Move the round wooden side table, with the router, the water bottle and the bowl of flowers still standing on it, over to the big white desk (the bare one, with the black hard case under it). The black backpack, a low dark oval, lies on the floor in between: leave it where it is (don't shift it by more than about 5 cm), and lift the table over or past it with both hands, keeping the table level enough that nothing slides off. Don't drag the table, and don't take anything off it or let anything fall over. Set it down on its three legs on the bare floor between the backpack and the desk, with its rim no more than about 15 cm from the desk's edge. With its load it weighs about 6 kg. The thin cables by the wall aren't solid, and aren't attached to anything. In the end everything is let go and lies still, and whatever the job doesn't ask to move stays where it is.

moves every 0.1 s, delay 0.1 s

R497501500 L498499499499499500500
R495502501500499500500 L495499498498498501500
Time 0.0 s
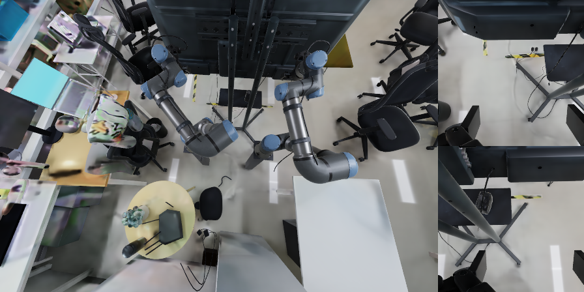C573 R606698424505589545599501489087 L428696444505587548599500489087

R480508499498496500500 L482498486494493502500
R468514497497493499500 L470497474490490503500
R447522491495489498500 L453495454483483503500
R437527488495487496500 L444493442478480504500
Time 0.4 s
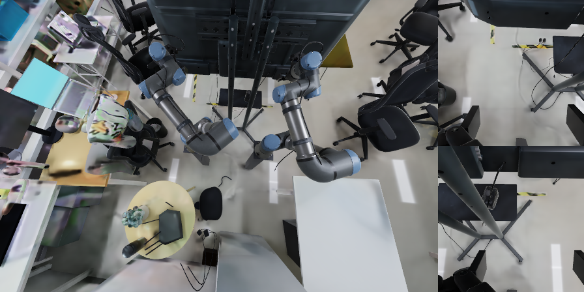C573 R598702424503590543600500494087 L421696437499591540600502498087

R429531484494485495500 L438491430474476503500
R429532482495484494500 L439489426473475502500
R430531479496484493500 L442486421473475500500
R431531476498484493500 L445485419473475499500
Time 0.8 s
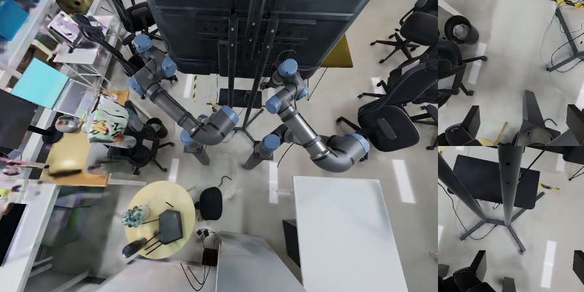C573 R573712418501593537599494513087 L400692413489599508596509526087

R433530473499484492500 L450482417473476497500
R435530471500483492500 L453481416472476495500
R436529468501483491500 L456478415472477493500
R437530466503483491500 L458477414473477492500
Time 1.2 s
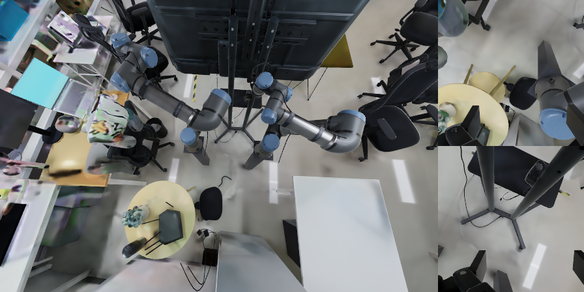C573 R549723408502593536593485533087 L382686383496596471586518548087

R439529462504483491500 L460476413474478492500
R441528460506483491500 L462476413474478491500
R444527457507483491500 L463476412474480490500
R445527455509483492500 L464477412475480488500
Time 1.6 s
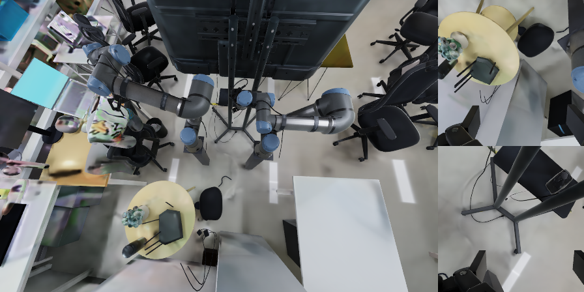C573 R527733395504591542582473551087 L368678351518580443572529563087

R449526452510483493500 L465479411476483488500
R452525450511483493500 L465480411477484488500
R456523448512483494500 L466484411478487489500
R458522447513483495500 L465486410479487489500
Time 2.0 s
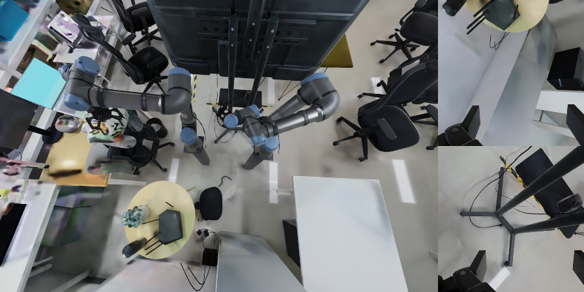C573 R509742377502584554566459562087 L355670319542556429563538567087

R462521446514484496500 L466491410481490489500
R465521446514484497500 L466493409482491490500
R469520446515484498500 L469498408484494491500
R470519445515483500500 L470500407484495492500
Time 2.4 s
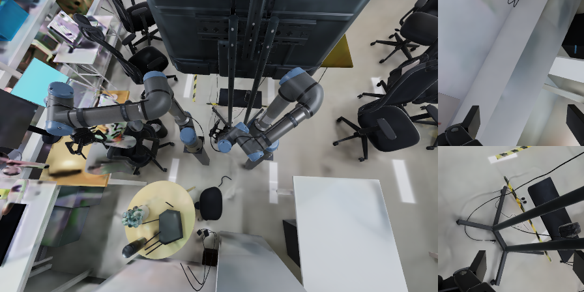C573 R496750358494574567551445566087 L343667287557532424560546565087

R473519444515483500500 L472504407485497492500
R474518443515483501500 L472507407486498494500
R476518442515483502500 L474511407487500495500
R477518441515482503500 L475513406488502496500
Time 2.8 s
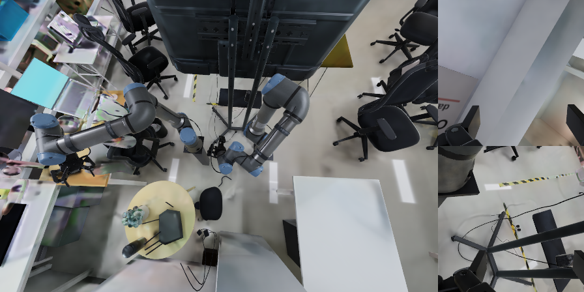C573 R486757338478560577537433564087 L333668254562512423562552558087

R479519440515481503500 L477517406488503498500
R479520439515481503500 L479520406488504499500
R480521437515481504500 L480525408489505501500
R481522435515481504500 L481528409489506502500
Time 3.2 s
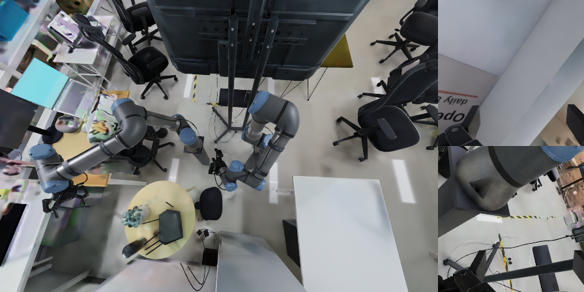C573 R478764317458544579526422557087 L325674220559499419566558548087

R483525432515479504500 L481534410490507505500
R483527429515478504500 L482539412490507505500
R484531426515477505500 L481545415491508508500
R484532423515476505500 L480551419491509509500
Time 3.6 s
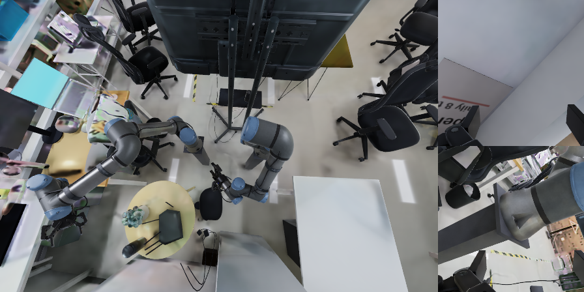C573 R472773292436527572516413547087 L318686188552491415566567534087

R484537419516475505500 L478560426491509512500
R484540417516474504500 L476568433491509513500
R484544415515474504500 L473577446491509516500
R484545415515474503500 L470582455492509518500
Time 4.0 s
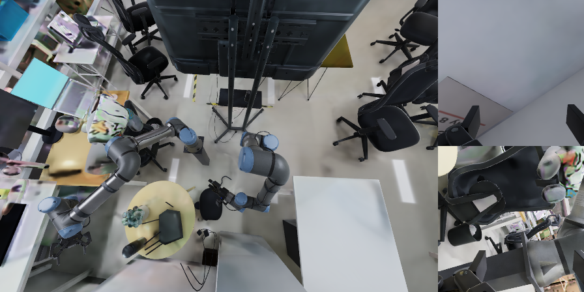C573 R466786264415511552509406533087 L310707162544489411558580519087

R484546417514475503500 L467587472493508519500
R484546420513476502500 L465589482494508518500
R484543427510478501500 L464592498495507517500
R484542431510480500500 L461591505495507516500
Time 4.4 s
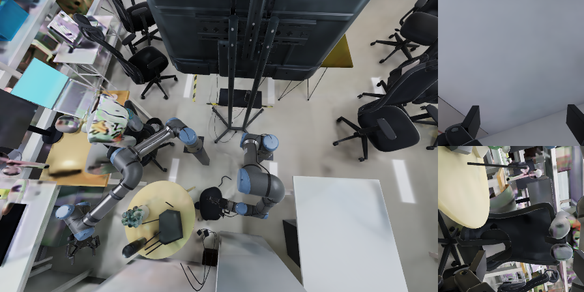C573 R460802234403501525504402519087 L299738152538490408539592506087

R484539438508482500500 L462592516496506515500
R483538443508483500500 L463591521497506514500
R483534449506485500500 L466591528499506512500
R483532451506486500500 L469591530499505511500
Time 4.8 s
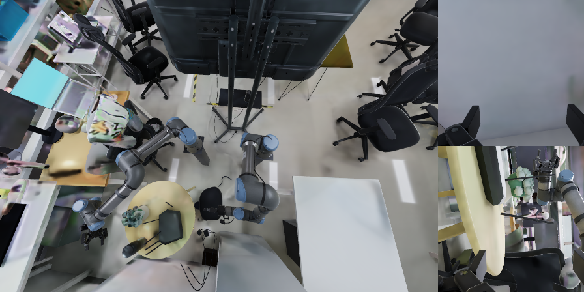C573 R454816212400499502501400510087 L286770158532492406522598499087

R484530455505487500500 L473590535500505510500
R484529459505487500500 L475589537500505510500
R484525463504489500500 L480584539501505508500
R484523466503490500500 L484582538501505507500
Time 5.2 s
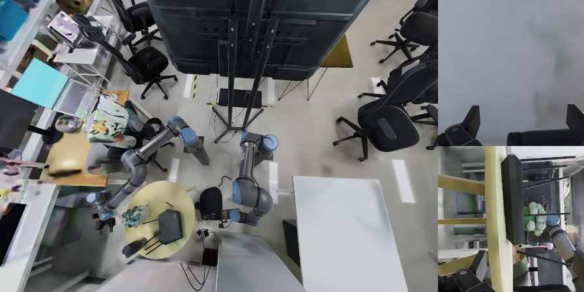C573 R448826196401500486500400503087 L276801170527496404509600498087

R486519472502492500500 L490571534501504505500
R487517477502493500500 L494564529501503504500
R490512484502495500500 L498548521501502503500
R492509488502496500500 L500538517
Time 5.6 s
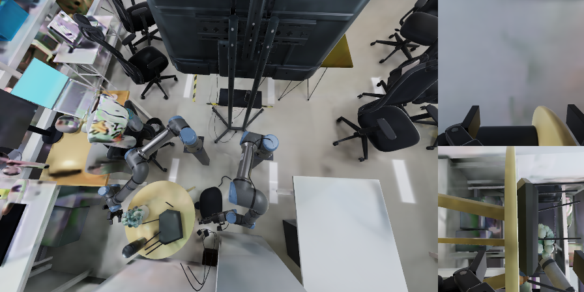C573 R444832186403500476500400501087 L273826181523498403503600499087

R495506493501497500500 L501522510
R497504495 L501516507
R498503498 L500508503
L500505502
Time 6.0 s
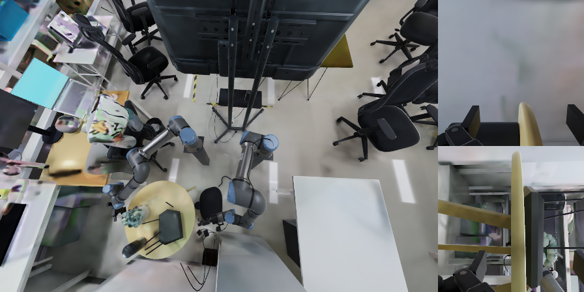C573 R442834183404500472500400500087 L273834184522499402501600499087

L499502501
hold
hold
hold
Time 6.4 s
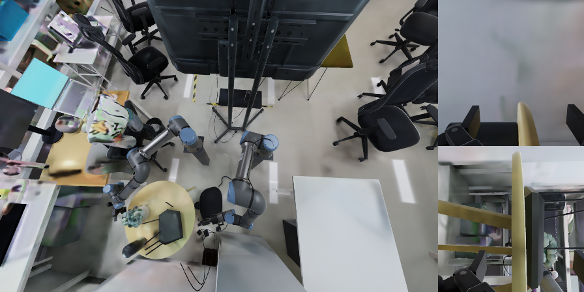C573 R442834183404500472500400500087 L273834185522499402501600499087

hold
hold
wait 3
R496502501500500500492 L504502502500499501492
R491504502500500500492 L508504503500497501492
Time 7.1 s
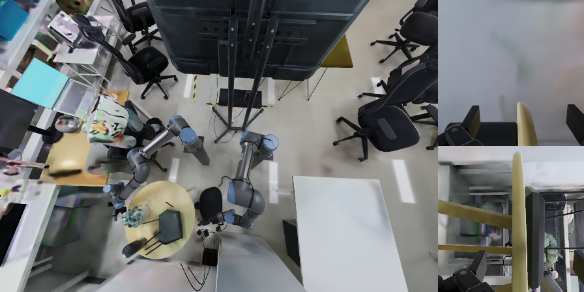C573 R441835183404500472500400500087 L273835185522499402501600499087

R481505504500500500482 L515505506500494501483
R476505504500500500490 L518501507500491500490
R472504505500499500481 L523503510501490500481
R472503504500499500490 L523502509500490500490
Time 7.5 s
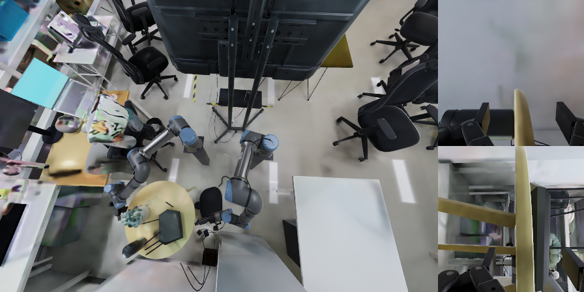C573 R435836184404500472500400500070 L278836187530500404501600500070

R476501504500500500481 L519501508500492500482
R481500503500500500490 L514498506500493500491
R488500502500500500484 L509496503500495500485
R491500502500500500493 L506499502500497500493
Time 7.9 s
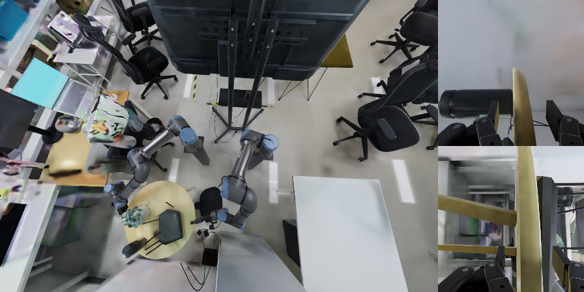C573 R427837185404500472500400500051 L285837190539500408501600500051

R496500501500500500491 L504501501500499500491
R498500501 L501497500
L501496500
L500496499
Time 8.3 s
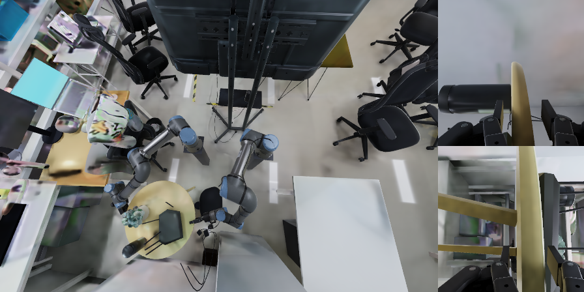C573 R425837186404500472500400500041 L286838191541500409501600500042

L500497499
L499497498
hold
hold
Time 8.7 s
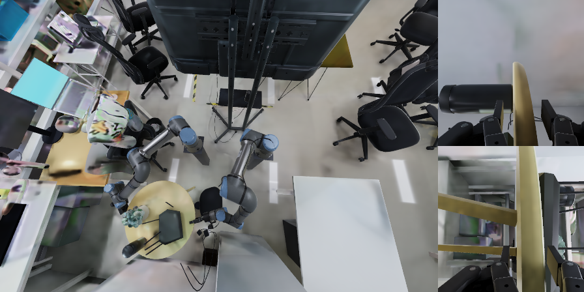C573 R425837186404500472500400500041 L286837191541500409501600500042

hold
hold
R500499500500500500493 L500500500500500500493
R500499500500500500493 L500500500500500500493
R500499500500500500488 L500500500500500500488
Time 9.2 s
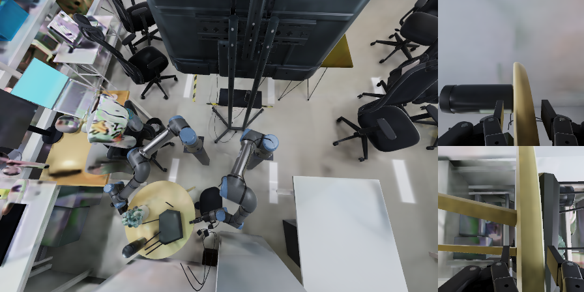C573 R425837186404500472500400500038 L286837190541500409501600500038

R499499500500500500494 L500500500500500500494
R499499500500500500495 L500500500500500500495
hold
hold
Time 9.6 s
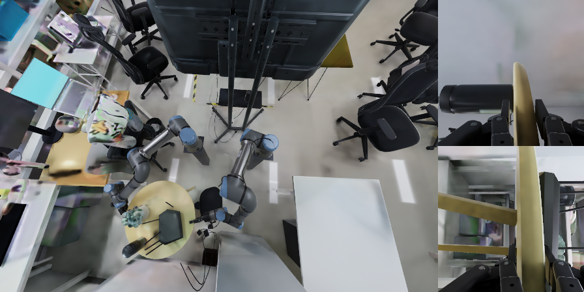C573 R425837186404500472500400500029 L286837190541500409501600500029

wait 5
R500500500500500500495 L500500500500500500495
R500499500500500500495 L500500500500500500495
R500499500500500500491 L500499500500500500491
R501499500500500500495
R501500500500500500490 L500499500500500500490
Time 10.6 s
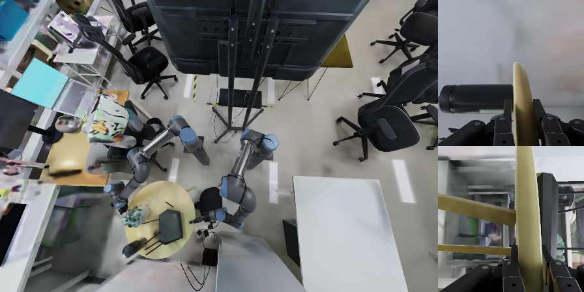C573 R425837186404501472500400499022 L286837190541500409501600500022

R500498499499500501493 L499497499500499500494
R500498499499500501479 L499496499500500500480
R500500500500500500479 L500500500500500500480
R500500500500500500479 L500500500500500500480
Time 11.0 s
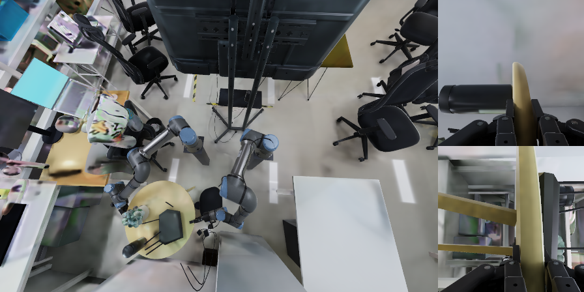C573 R425837186404500471500400499021 L286837190541500409500600500020

R501504502 L500499501
R501504502 L502504502
R501504502 L501504502
R501504502 L501504501
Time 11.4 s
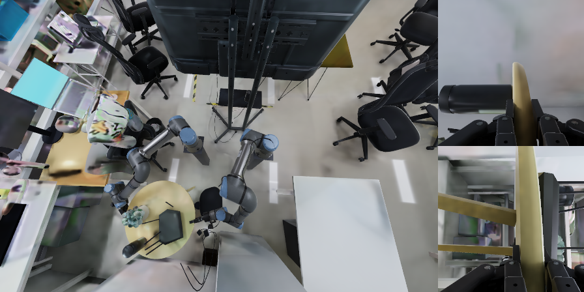C573 R425837186404500471500400500021 L286837190541500409500600500020

R501504502 L501504501
R501504502 L501504501
R501504502 L501504501
R501504502 L501504501
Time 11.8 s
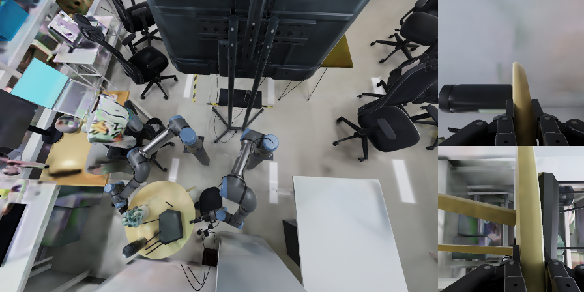C573 R425837186404500471500400500021 L286837190541500409500600500020

R501504502 L501503501
R501503502 L501503501
R501503501 L501502501
R501502501 L501502501
R500502501 L500501501
R500501501
L500500500
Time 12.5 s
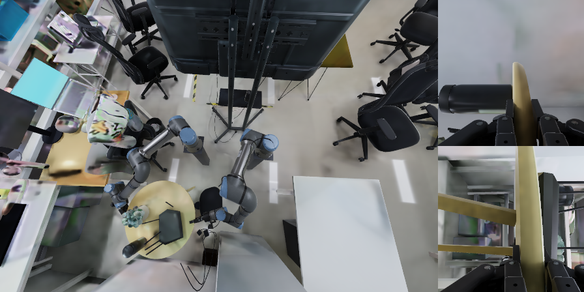C573 R425837186404500471500400500021 L286837190541500409500600500020

R500500500
L500499500
R500499500 L499498500
L499498500
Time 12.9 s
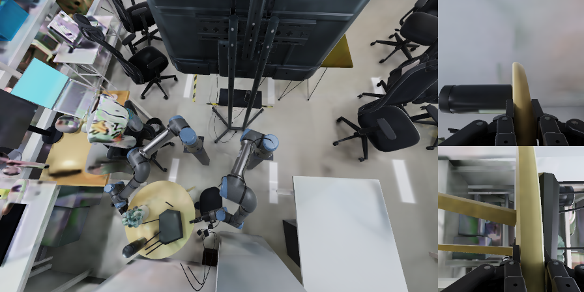C573 R425837186404500471500400499021 L286837190541500409500600500020

R500499499 L499498500
R500498499 L499497500
R500498499 L499497499
R500497499 L499496499
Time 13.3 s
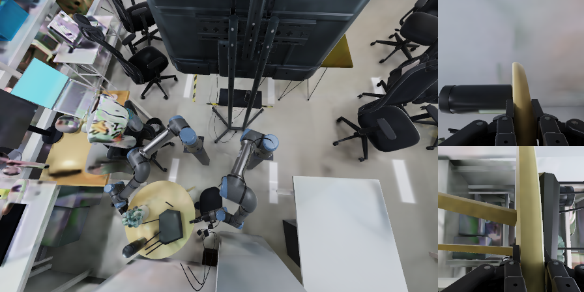C573 R425837186404500471500400499021 L286837190541500409501600500020

R500497499 L499496499
R500496498 L500495498
R500495498 L500495498
R500494498 L500494497
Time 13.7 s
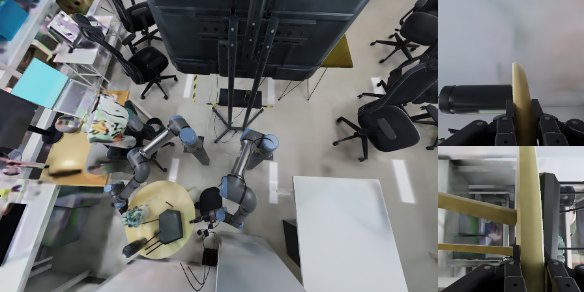C573 R425837186404501471500400498021 L286837190541500409501600500020

R501493497 L500493496
R501492496 L501492495
R501490495 L501490494
R501489495499499501490 L501488493499499501490
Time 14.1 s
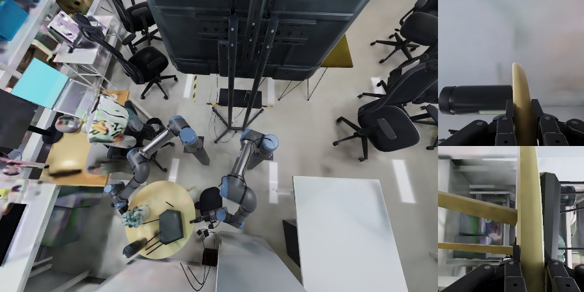C573 R426837186404501471499400498021 L287837190541500409501600501020

R502487495 L501487492
R503486494 L503486490
R504484493498499500490 L504488490500499500490
R505483492 L505484488
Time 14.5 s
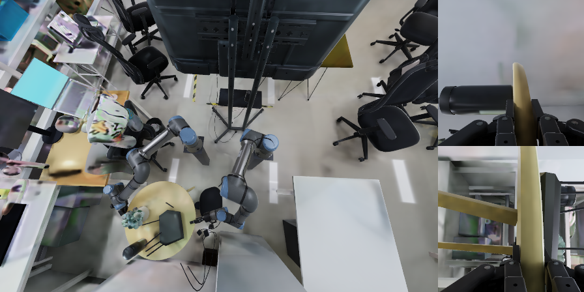C573 R427835185404501471500400497021 L288834188541500409501600501020

R506482493498498500490 L506483487499498501490
R500500500500500500490 L500500500500500500490
R500500500 L500500500500500500490
R495505502 L496513509
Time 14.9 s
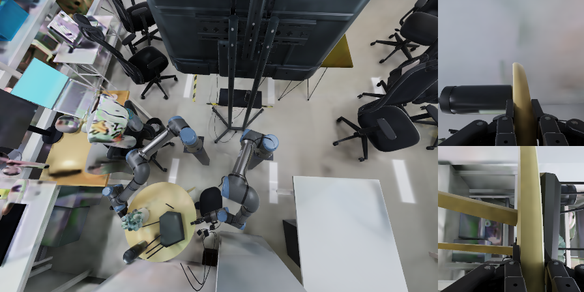C573 R428833185405502469499400497021 L290833185543500410501600501020

R495502501 L496512509
R492501500 L494506508
R490505500 L492506509
R493504502 L493502508
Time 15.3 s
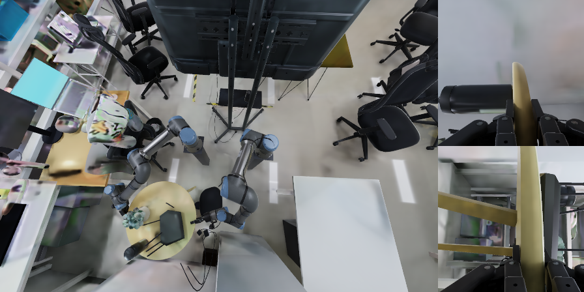C573 R427835185405502469499400497021 L289837188542500409503600502020

R496502503 L491504512
R491503499 L488508514
R495507502 L492511511
R493511503 L494510509
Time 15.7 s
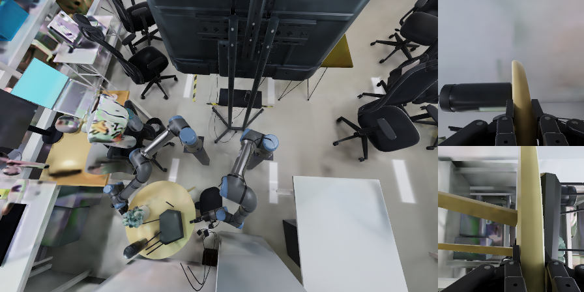C573 R426836186405501470499400498021 L287837190543500410501600500020

R495511504 L497510507
R498509506 L495513511
R493513504 L492516516
R498513508 L497516512
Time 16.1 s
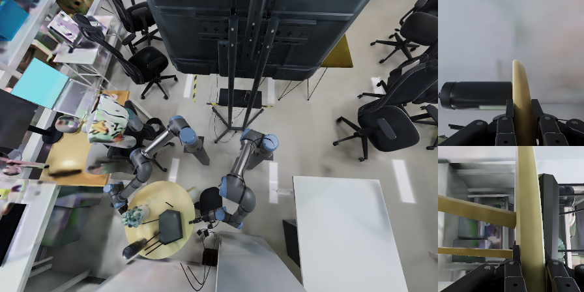C573 R424837185405500470500400500021 L286837190543500410501600500020

R496513507 L495516513
R494514507 L494518516
R497513507 L496516514502501498490
R497515503 L498518511502502497490
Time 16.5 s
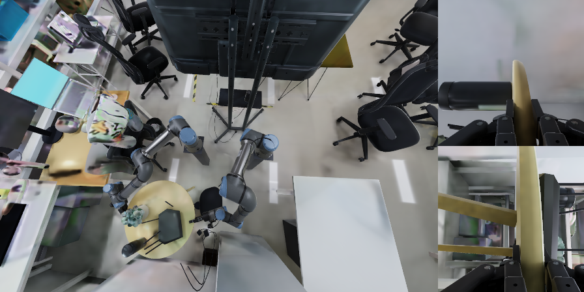C573 R424837186404501470500400499021 L286837191544500410500600499020

R496514504 L498516509502502498490
R496513502 L498518511502502497490
R497513503 L498516508502502498490
R496514502 L498520510502502497490
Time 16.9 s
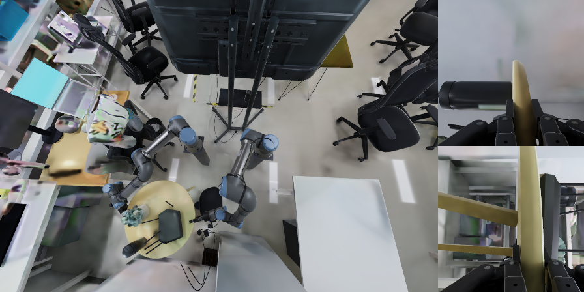C573 R424837186404501470500400499021 L286837191544500410499600499020

R498513505 L499516507502501497490
R500512508 L500519509502501497490
R499513506 L499516508502502497490
R501512508503500499490 L500518509502501498490
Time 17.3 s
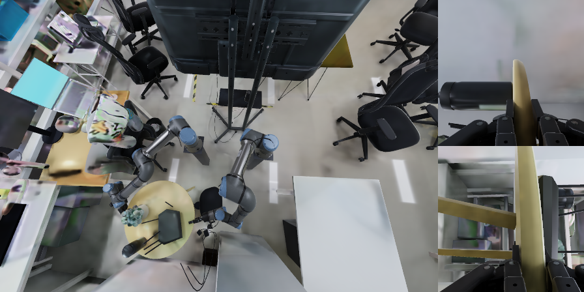C573 R424837185405500470500400500021 L285837192544500410500600500020

R499513506 L498517509502502498490
R499514508 L499516509502502498490
R499513504 L499519510502502497490
R501514507503500499490 L500516508502501497490
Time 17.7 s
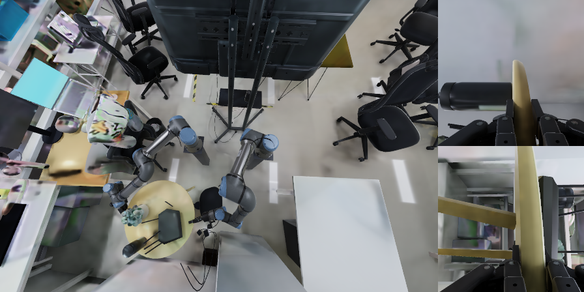C573 R423837186405500470500400500021 L285837192543500410499600499020

R501513504 L501520509502501497490
R502513505 L501516506502501497490
R502514506 L502519508502501497490
R503513505502499498490 L502516506502501498490
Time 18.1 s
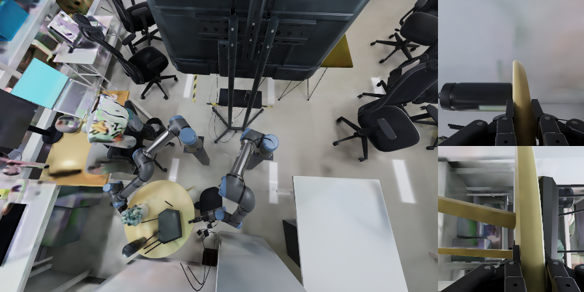C573 R423837186405499470501400500021 L285837192543500410500600499020

R502512506 L502520509502501497490
R502514506 L502516507502501498490
R502513505 L502519508502501497490
R502513506 L502516506502501497490
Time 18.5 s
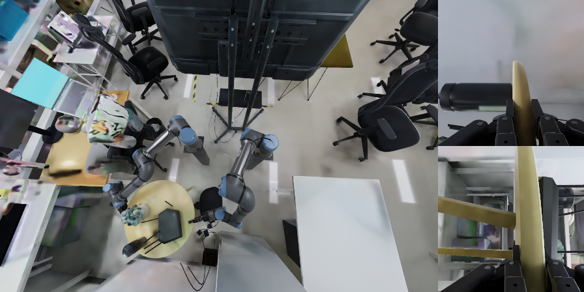C573 R423837186405499470501400500021 L285837192543500410499600499020

R502512505 L502521508502501497490
R503513506503500499490 L503518507502501497490
R502513503 L502515505
R502512505503500499490 L503518507502501498480
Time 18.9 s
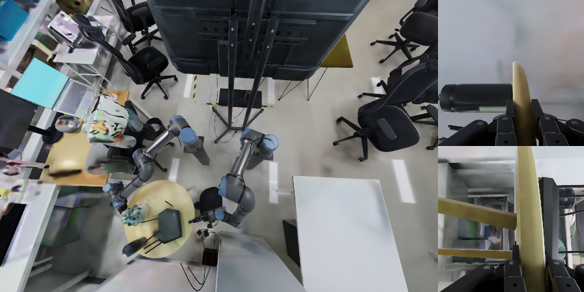C573 R423837186405500470500400500021 L285837192543500410500600500020

R502513504 L502516506501501498480
R502512504 L502519508502501498480
R503514505 L503516506502501498490
R503513503 L503519507502501497490
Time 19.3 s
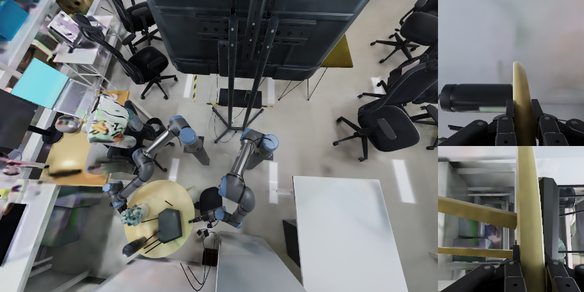C573 R423837186405500470500400500021 L284837192543500410499600499020

R503512504 L504517506502501497490
R505514504 L506519506502500497490
R504513503 L505516505502500497490
R505514503 L506520506502500497490
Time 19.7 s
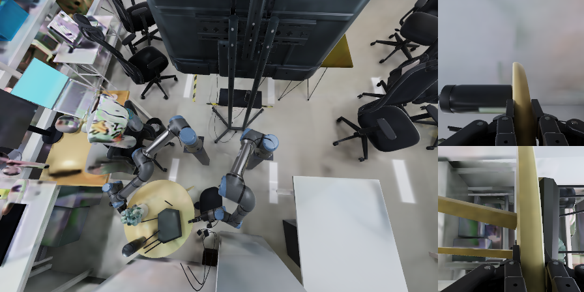C573 R422837187405500470500400500021 L284837192542500409499600500020

R504513502 L505516505
R504515502 L505520506502500497490
R505513502503499499490 L505516505502500497490
R505514500 L506519505502500497490
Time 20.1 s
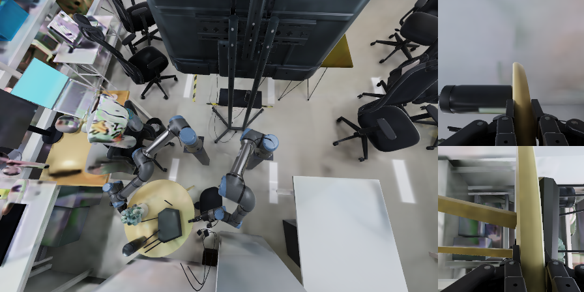C573 R422837187404500471500400500021 L284837193542500409500600500020

R506513501503499499490 L506516504
R506514497 L507519505502500497490
R508513499503498499490 L507516503
R506512498502498499490 L507519505502500497490
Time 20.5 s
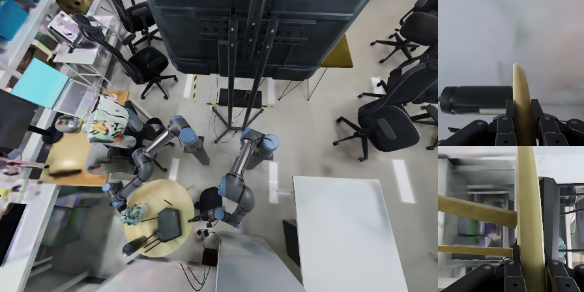C573 R422837188404500471500400500021 L284837193542500409500600500020

R506514495502498499490 L506515504
R506512494502498499490 L507519505502500497490
R507513499503498499490 L507517504502500497490
R506512495502498499490 L508520505502500497490
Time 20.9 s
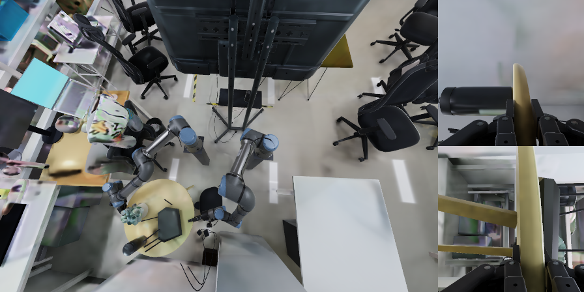C573 R422837188404500471500400500021 L283836193542500409500600499020

R506511501502498499490 L507518504502500497490
R507514499502498499490 L509521504502500497490
R507512499 L508520504502500497490
R507513501503499499490 L508519504502500497490
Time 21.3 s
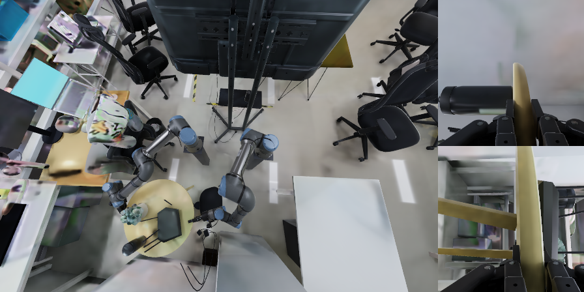C573 R422837187404500471500400500021 L283836193542500409500600500020

R506512499 L508519504502500497490
R507513500503499499490 L508518504502500498490
R506513498 L508519504
R507512498 L509518504
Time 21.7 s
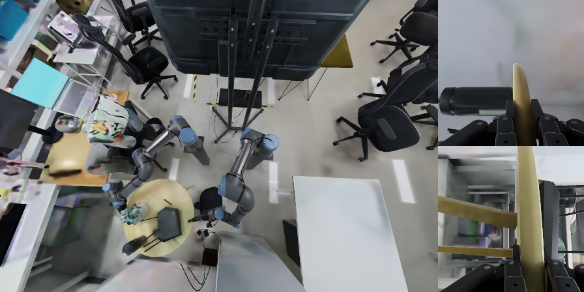C573 R422837188404500471500400500021 L283837193542500409500600500020

R507513500502498499490 L508517503
R507513498 L508518503502499497490
R507512498502498499490 L509518504502499497490
R507514498 L508516503502499497490
